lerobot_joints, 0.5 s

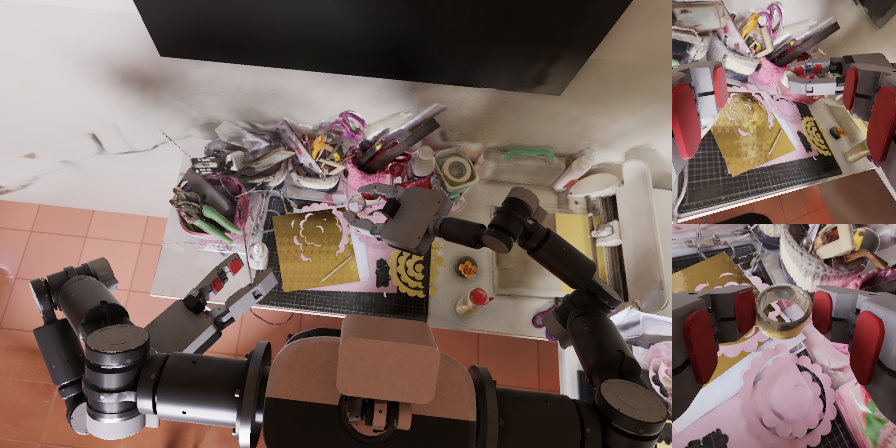R joints -48 84 -150 86 -141 54 -7, 475 40 122, 38 64 -67, 90 -43 9, 51. L joints -123 -47 77 115 -86 109 -154, 258 252 230, 79 -56 -24, -36 -75 55, 106. Camera 6 58 1296, 33 2 -94, 11 -99 1
{"right_j1.pos": -47.6, "right_j2.pos": 84.1, "right_j3.pos": -150.3, "right_j4.pos": 86.4, "right_j5.pos": -141.3, "right_j6.pos": 54.5, "right_j7.pos": -6.8, "right_grip.pos": 48, "left_j1.pos": -123.4, "left_j2.pos": -47.3, "left_j3.pos": 76.9, "left_j4.pos": 115.2, "left_j5.pos": -86.4, "left_j6.pos": 109.4, "left_j7.pos": -154.1, "left_grip.pos": 100}

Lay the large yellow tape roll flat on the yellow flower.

{"right_j1.pos": -64.5, "right_j2.pos": 92.1, "right_j3.pos": -149.9, "right_j4.pos": 77.0, "right_j5.pos": -149.5, "right_j6.pos": 37.1, "right_j7.pos": -15.3, "right_grip.pos": 47, "left_j1.pos": -123.7, "left_j2.pos": -47.2, "left_j3.pos": 77.0, "left_j4.pos": 115.1, "left_j5.pos": -86.4, "left_j6.pos": 109.5, "left_j7.pos": -154.2, "left_grip.pos": 100}
